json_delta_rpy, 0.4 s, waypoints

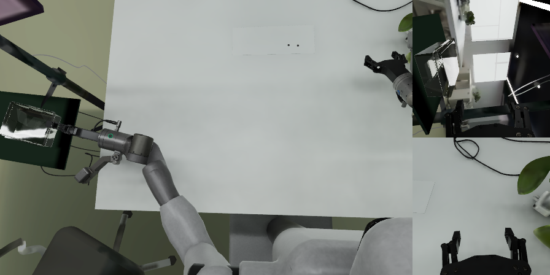R 576 -242 109, 80 10 -59, 13 -99 1, 72. L 327 712 229, 23 97 5, -3 -4 100, 71. Camera 143 191 991, 20 11 -97, 2 -99 -11

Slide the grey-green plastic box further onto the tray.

{"done": true}
